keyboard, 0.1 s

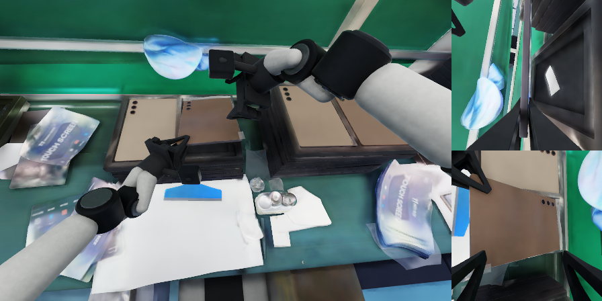R 39 315 307, -50 83 22, -6 -29 95, 89. L -71 415 247, 52 21 82, 14 93 -33, 6. Camera 624, 8 88 47, 100 -9 0

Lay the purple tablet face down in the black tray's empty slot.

L> x6
